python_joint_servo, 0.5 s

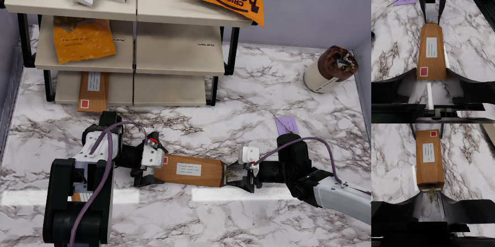R joints 23 108 46 13 -46 -40, 310 -52 19, 13 85 -52, 99 -15 0, 43. L joints -3 125 69 -44 71 99, 330 143 18, -11 -94 -32, -99 11 0, 80. Camera 144 210 858, 35 -15 -92, -3 -99 15
right.servo_j([0.407, 1.877, 0.798, 0.228, -0.807, -0.706])
right.gripper.move(0.043)
left.servo_j([-0.052, 2.175, 1.209, -0.760, 1.244, 1.737])
left.gripper.move(0.080)

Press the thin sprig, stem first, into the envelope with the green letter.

right.servo_j([0.307, 1.852, 0.762, 0.197, -0.996, -0.826])
right.gripper.move(0.044)
left.servo_j([-0.056, 2.156, 1.207, -0.745, 1.211, 1.709])
left.gripper.move(0.067)
